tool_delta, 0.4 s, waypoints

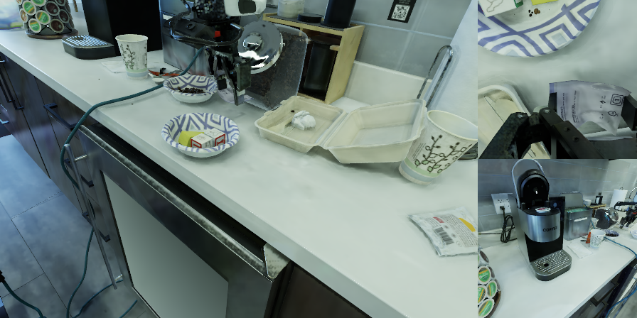R 0 241 595, 18 98 7, -56 4 82, 64. Camera 302, 4 57 82, 100 -7 0

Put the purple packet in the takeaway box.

R440402519498500510460
